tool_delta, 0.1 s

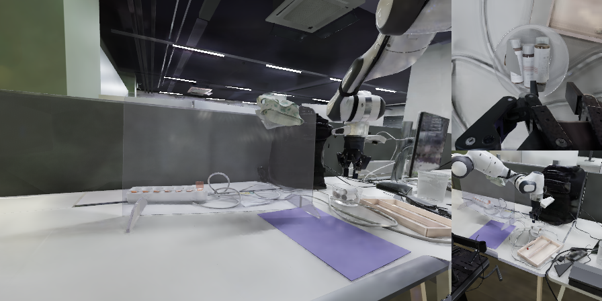R 544 158 780, 0 100 -2, 28 -2 -96, 40. Camera 290, 1 10 99, 100 -5 0

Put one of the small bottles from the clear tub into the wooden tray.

R502496501502502499499
